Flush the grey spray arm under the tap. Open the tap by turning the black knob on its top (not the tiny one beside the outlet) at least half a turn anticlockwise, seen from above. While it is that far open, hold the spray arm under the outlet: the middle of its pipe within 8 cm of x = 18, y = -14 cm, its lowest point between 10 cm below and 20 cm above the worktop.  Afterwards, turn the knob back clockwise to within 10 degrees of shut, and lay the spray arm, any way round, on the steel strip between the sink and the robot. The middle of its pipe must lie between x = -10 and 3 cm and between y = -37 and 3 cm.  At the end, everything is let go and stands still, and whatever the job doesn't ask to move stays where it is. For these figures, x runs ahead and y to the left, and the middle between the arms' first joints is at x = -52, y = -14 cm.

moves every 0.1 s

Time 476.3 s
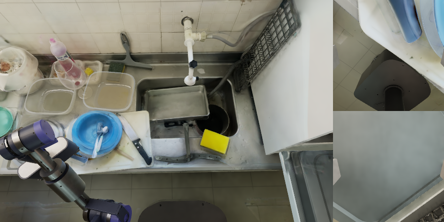C568 R661645247500600494428504570090e713633235 L407698274499600500574501568089e442687234

R501500499500502501500e502500497
R503500495500505502500e508499488
R507500491500511503500e516497476
R510498488501517505500e523494463
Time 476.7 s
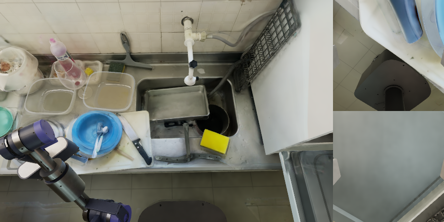C568 R662645245495600495438501579090e717632228 L406698274499600500574501568090e441687234

R513494486502521506500e528489452
R515488484502525505500e530480443
R515482484503529504500e529468436
R514474486505531503500e525457431
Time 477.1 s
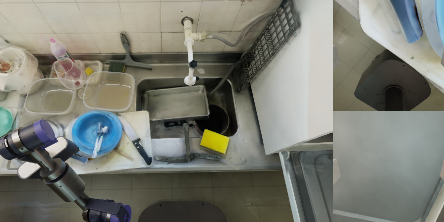C568 R668639240486599502475494597090e729621205 L406698274499600500574501568090e441687234

R511466488507531501500e518444431
R505458492509529499500e509430434
R497451497510527497500e498418442
R486447502511524495500e486410452
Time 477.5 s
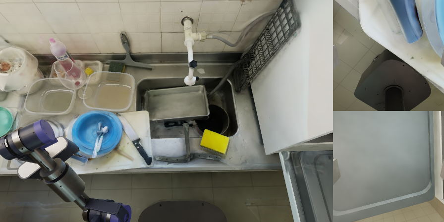C568 R668620238492597521518481596090e731592180 L406698274499600500574501568090e441687234

R471446508511520494500e473403465
R456451512511515493500e462403479
R443459514510510493500e452407492
R431470513509505494500e444414504
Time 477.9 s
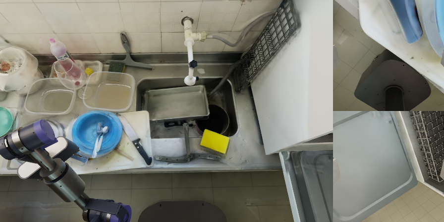C568 R652602243504593536536466587090e718557171 L406698274499600500574501568090e441687234

R422483511507501495500e438423515
R418496507504497496500e435433523
R418507501501495496500e435445528
R424515495499495497500e439456530
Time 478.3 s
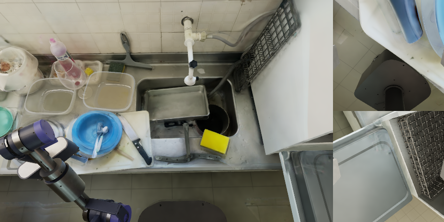C568 R615599246508590543534457584090e690528180 L406698274499600500574501568090e441687234

R433520490498494499500e446468528
R446521487497494499500e457479523
R461517488497495499500e467486518
R478511491498497500500e481493510
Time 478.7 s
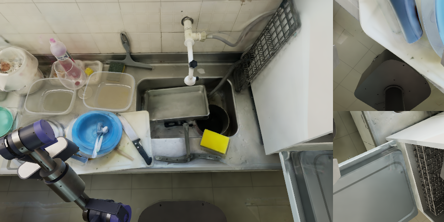C568 R594606242505591540528460587090e673519188 L406698274499600500574501568090e441687234

R492505495e493497503
R498502497
R500501498
R500500498
R500500497
R500501497
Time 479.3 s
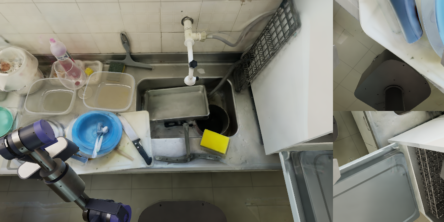C568 R593607242505592540528461587090e672518189 L406698274499600500574501568090e441687234

hold
hold
R499501501499502500500e496499501
R495503506496508502500e489497506
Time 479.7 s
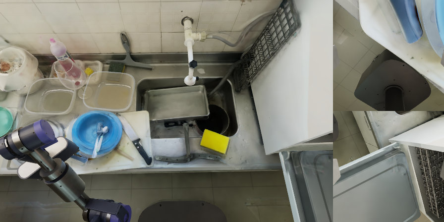C568 R593607241505592539528461588090e672518189 L406698274499600500574501568090e441687234

R489507513492516505500e480495514
R483511522489524508500e470493522
R478515531488530509500e461494529
R475519542488536509500e452496535
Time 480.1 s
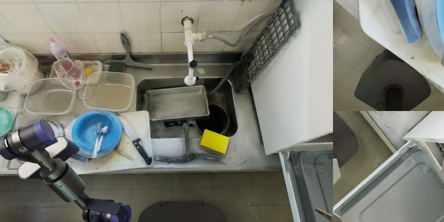C568 R584612252505598521566481573090e657516200 L406698274499600500574501568090e441687234

R472522554489541509500e445500540
R471525566491545509500e440506544
R472529576494547508500e437512546
R474530585498547507500e434520545
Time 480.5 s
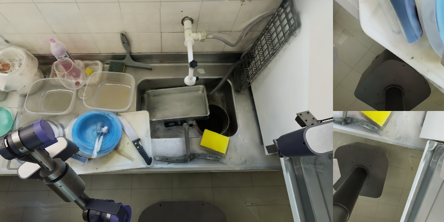C568 R572622281500600508599499516090e632519217 L406698274499600500574501568090e441687234

R474530591502545507500e434527543
R473528593505542507500e435534541
R470525590508537507500e438539537
R465521584510532507500e442543532
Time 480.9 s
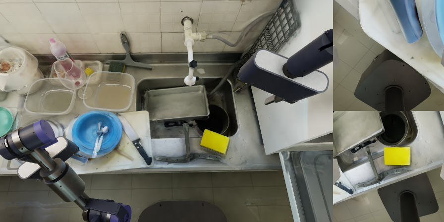C568 R559632320495598518590512457090e606533232 L406698274499600500574501568090e441687234

R458517575511527507500e446545527
R453513562511521508500e452545521
R449510548510515508500e460541515
R449508535509510507500e467537511
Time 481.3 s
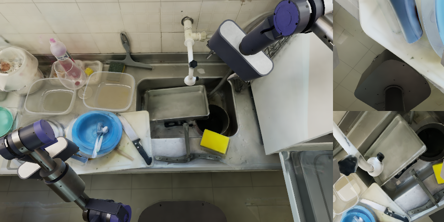C568 R539636344491593535571531436090e587549240 L406698274499600500574501568090e441687234

R454507523507507506500e473531507
R464505514504504505500e481523504
R478503507502502503500e489514502
R492502502e496504500
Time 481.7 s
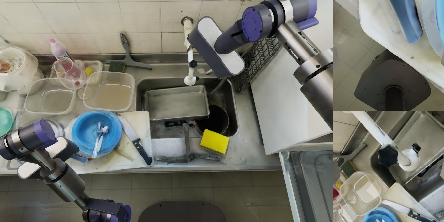C568 R526638349487590541565539434090e580558242 L406698274499600500574501568090e441687234

hold
hold
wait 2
R497514507e499511508
R490541518e496534521
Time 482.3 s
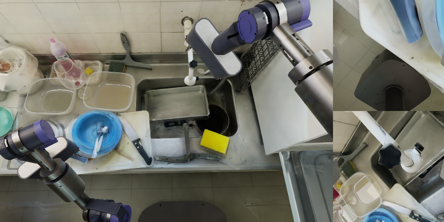C568 R524642352487590541565539435090e580561244 L406698274499600500574501568090e441687234

R490550519500501501500e496541523
R496530509e498522512
R500508501
hold
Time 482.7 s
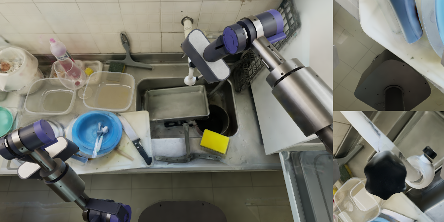C568 R523653355487591540564539434090e578570249 L406698274499600500574501568090e441687234

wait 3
L501499502e500500500
L503496510502501502500e500499501
L507492520505503504500e499499501
L512488528507505506500e499499501
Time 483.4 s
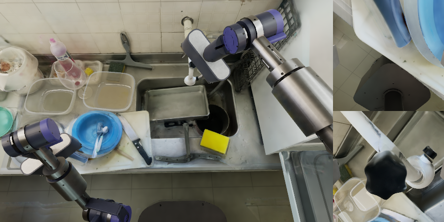C568 R523653355487591540564539434090e578570249 L409696279496600504575501566090e441687234

L519485535509507507500e499498502
L527482541511508508500e499497503
L537480544512509508500e499496503
L548479544512511508500e500496504
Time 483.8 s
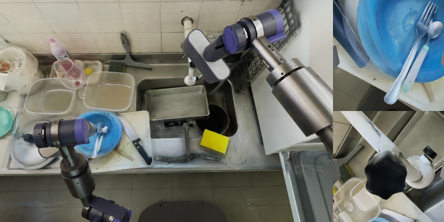C568 R523653355487591540564539434090e578570249 L422688297486597521582500557090e441685235

L558480541513512507500e500495504
L569484537513513506500e500495504
L578489530511514505500e501495504
L584495520510514504500e502494504
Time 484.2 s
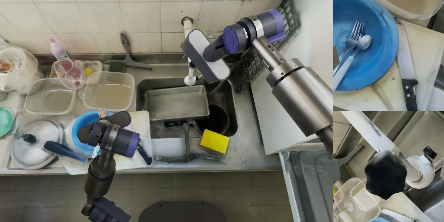C568 R523653355487591540564539434090e578570249 L451682312484590541592498540089e441683237

L588502510509514503500e503495503
L588511500507514502500e503495502
L586520490504513502500e504495502
L580528482502512502500e504496502
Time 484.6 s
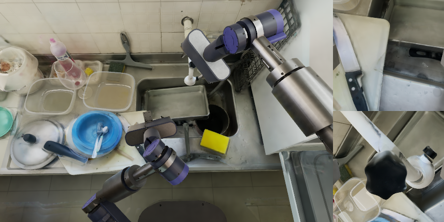C568 R523653355487591540564539434090e578570249 L484687313489585551597498524090e443681238

L572533476501511501500e504497501
L563537471500510501500e504498500
L552539469499508501500e504498500
L542539470498507501500e504498500
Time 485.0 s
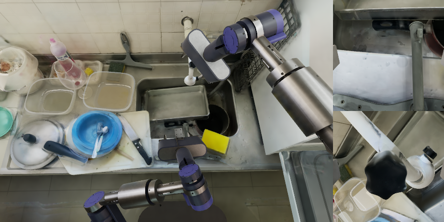C568 R523653355487591540564539434090e578570249 L511701302496585553599498511090e444680238

L532535472497505501500e504498499
L523529476498504502500e504499500
L515522482499503501500e503499500
L508513490e501500500
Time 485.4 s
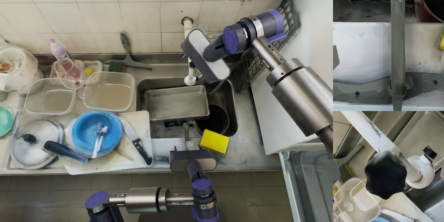C568 R523653355487591540564539434090e578570249 L522714292498586550600500504089e445679238

L503505497e501500500
hold
hold
hold
hold
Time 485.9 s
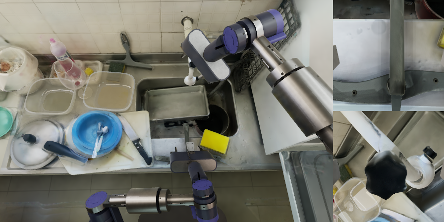C568 R523653355487591540564539434090e578570249 L523715292497586550600500504090e445680238

R500500500500500500460 L501503501499500501460
R500499500500500499460 L504507501499500501460
R500498500500499499460 L505507501500501500470
R501498500500499500470 L504506502500501500488e497496506
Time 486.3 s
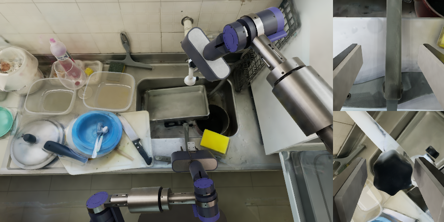C568 R522652355487590541564539434036e578570249 L524718292497587549600501504046e446679238

R501498500500500500483 L503505502500500500494e497494508
R501498500500500500494 L502504503
R501498500500500500495 L501505502
R500499500500500500495 L500505502
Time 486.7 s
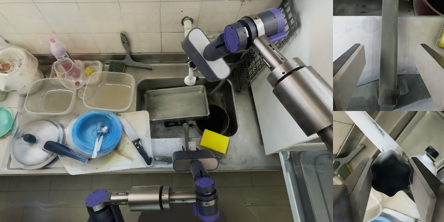C568 R522652355486590541564539434029e579570249 L525719293497587550600501504043e445678240

R500500500500500499495 L500505502e495497506
R501499500500499499505e505500504 L500504501e494496507
R500500499501488495500e506498505 L499503502
R501500500503478490500 L500503502
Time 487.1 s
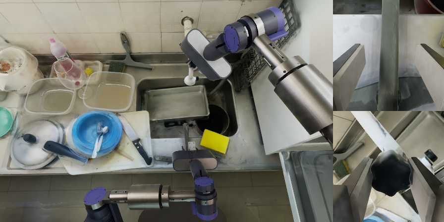C568 R523652355486590541570538440029e580570250 L525721293497587550600501504043e444677241

R501499500505466484500 L500503501
R500499500506456480500 L500503501
R500500500506453479500 L500503501e495496505
R500500500506453479500 L500503501e495495506
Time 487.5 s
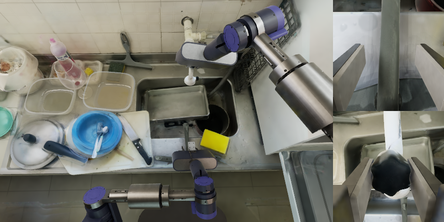C568 R523652355487591540599512506029e581569251 L525723294497587549600501504043e444676242

R500499500507454479500 L499502502
R500499500507453479500 L500502501
R500499500506453479500 L500502501
R500500501506454479500
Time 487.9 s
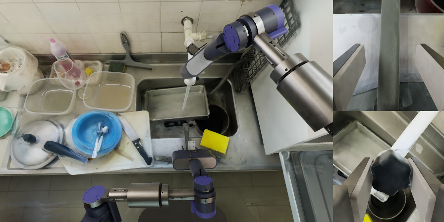C568 R523652355488591541568478570029e583569252 L525723294497587550600501504043e443676243

R500500500507453479500 L500501501
R500499500507453479500 L500502500e496496505
R500499500506453479500 L500502500e496496506
R500500500506454479500e507501506 L500502502
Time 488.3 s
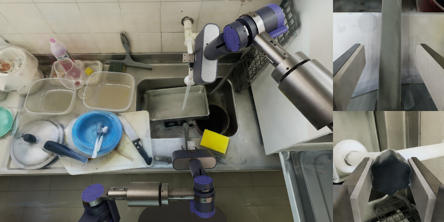C568 R523652356488590541496458591029e584569253 L525724294497587550600501504043e443675244

R500500500506454480500 L500502501
R500500499506453479500 L500502501
R500500500506457481500
R500500500505461483500 L499502501
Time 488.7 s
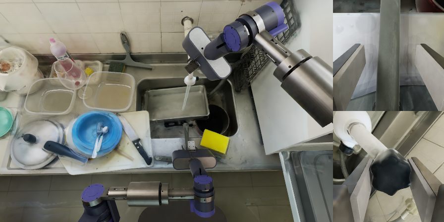C568 R523652356487590541429462560029e586568254 L525725295497587550600501504043e443674244

R500500499503472487500 L499502501
R501500499502482491500 L500502500e496496505
R501501499501491496500 Le497496505
R501500500
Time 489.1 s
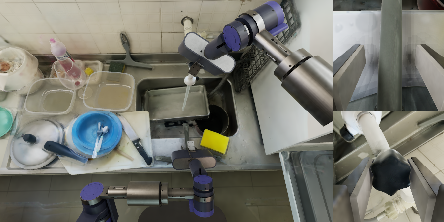C568 R523652356487590541414469540029e587569255 L525726295497587550600501504043e442674245

hold
hold
hold
L500500500500501500460
L500500500500501500460
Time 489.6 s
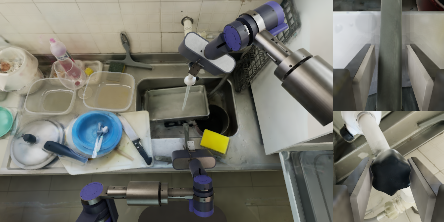C568 R523652356487590541414469540029e587568255 L525726295497587550600501504022e442674245

L500500501500500500475
L500499501500500500482
L500499500500500500482
L500500500500500500482
L500495500
L500490500e499493507
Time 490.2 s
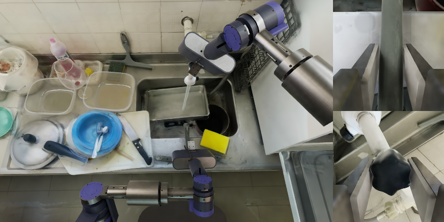C568 R523652356487590541414469540029e587568255 L525725295498587549600500503019e442673246

L500482500e500489509
L500476501
L501474501
L500474501
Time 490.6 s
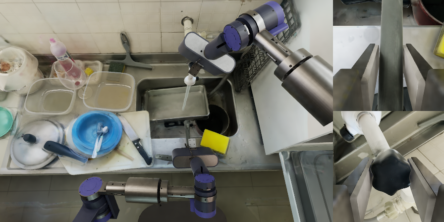C568 R523652356487590541414469540029e587568255 L525715295498587550600501504019e443669249

L500479500
L500483500
L501491500
L501497500
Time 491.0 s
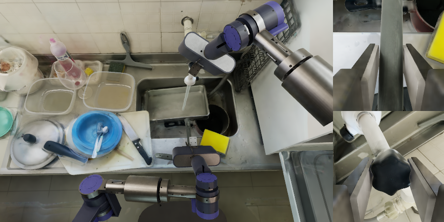C568 R523652356487590541414469540029e587568255 L525710295498587550600500504019e444666251

hold
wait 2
L501501506e499499501
L503502521e501493505
L504503540500501501490e504485509
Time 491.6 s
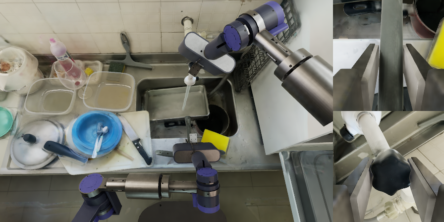C568 R523652356487590541414469540029e587568255 L525711298497587549600501503019e444665251

L504502557e506479512
L501499567e508475513
L498495569e509474512
L495492563e508476511
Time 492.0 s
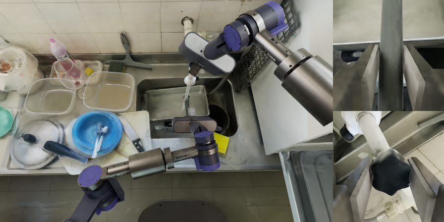C568 R523652356487590541414469540029e587568255 L524710328497587549600502502019e447655257

L493492551500499499490e506480508
L495494532e503488505
L498497512e500495502
L500499502
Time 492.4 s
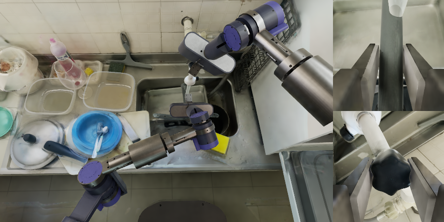C568 R523652356487590541414469540029e587568255 L522709339497587549600501503019e449650259

hold
hold
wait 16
L501502494e498504499
L504507478e496511496
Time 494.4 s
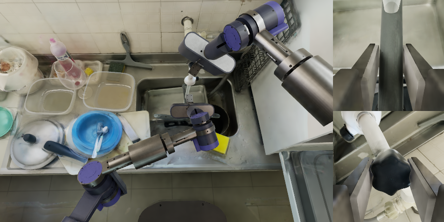C568 R523652356487590541414469540029e587568255 L523708339498587549600500503019e448650259

L505514458e493520492
L504517442500501502490e492527488
L502517434e492529485
L500514432e491529484
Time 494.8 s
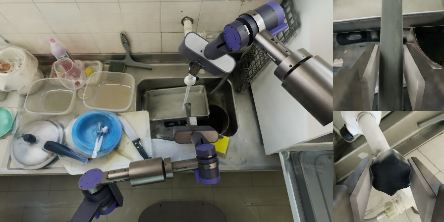C568 R523652356487590541414469540029e587568255 L526714313497587549600502502019e445661254

L497510437500500499490e491527485
L496506450e492521487
L497504469500500499490e495513491
L499502487e498506496
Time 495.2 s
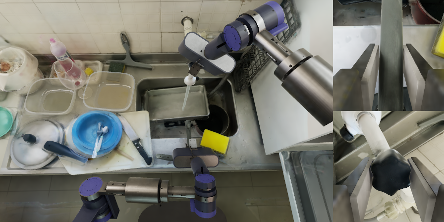C568 R523652356487590541414469540029e587568255 L526717295498587549600501502019e443669249

L499500497
hold
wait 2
R500500499498512505500 L500504501
R500500499497523510500 L500507501
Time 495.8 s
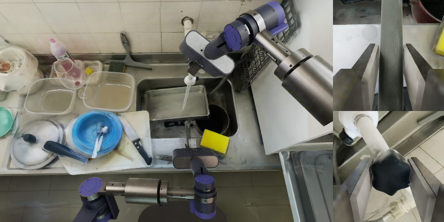C568 R523652356486590541422465551029e587568255 L525717295498587550600501503019e442670249

R501500499495536515500 L500507500
R501500500493545520500 L500506499
R500500500493547521500 L500506500
R501500500493547521500 L500506500
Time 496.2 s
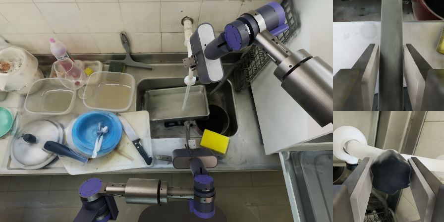C568 R523652356486590540483458589029e586568254 L525720295498587550600501503019e442670248

R500500500493547521500 L500505500
R500499500494548520500 L500504500
R500500500494548520500 L500504500e498497503
R500500500493547521500 L500504500e498496504
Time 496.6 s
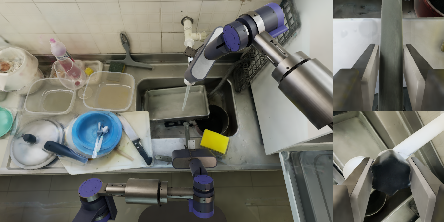C568 R523652355487591541551471581029e584569253 L525722295498587550600501503019e442671248

R501500500493547521500 L499503500
R501500500494547521500 L500503500
R500500500494547521500 L500503500
R500499501493547521500 L500502500
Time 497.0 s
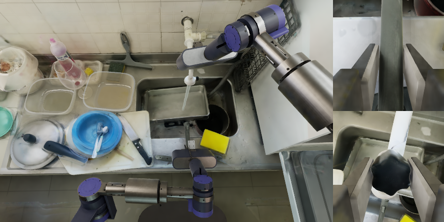C568 R523652355487591540598507516029e583568252 L525723295498587550600501503019e441670249

R501499501493547521500 L500502500
R501500500494548521500 L500502500
R500499500494543518500 L500503500
R500499501494538516500 L500503500
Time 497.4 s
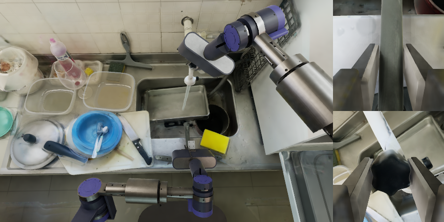C568 R523652355486591540579534450029e581569251 L525724295498587550600501503019e441670248

R501500501496528512500 L500502500
R501500500498519508500e502497500 L500502500
R500500500499510504500 L500502500
L500502500e499496503
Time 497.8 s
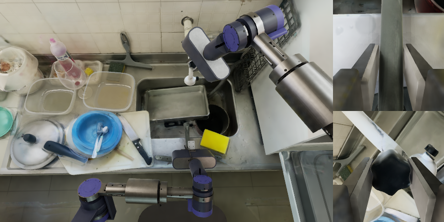C568 R523652355487591540562539432029e582569251 L525725295498587550600501503019e441671248

L500502500e499496504
L500502500
L500502500
L500502500
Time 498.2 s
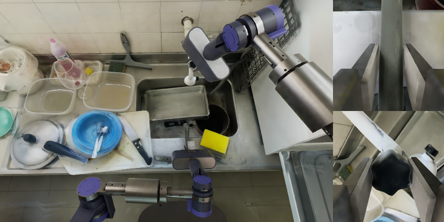C568 R523652355487591540562539432029e582569251 L525726295498587550600501503019e441670249

hold
hold
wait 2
R500500500500500500540 L500500500500500500524
R500499500500500500540 L500500500500500500524
